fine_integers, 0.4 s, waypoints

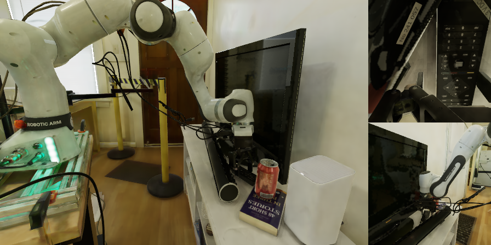R 666 -155 28, -2 -18 -98, 100 9 -3, 72. Camera 167 -666 433, 39 88 -27, 92 -40 0
66608,-15465,2791,20430,22325,-2159,7248

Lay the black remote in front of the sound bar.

67581,-16075,1426,20325,22185,-1827,7237
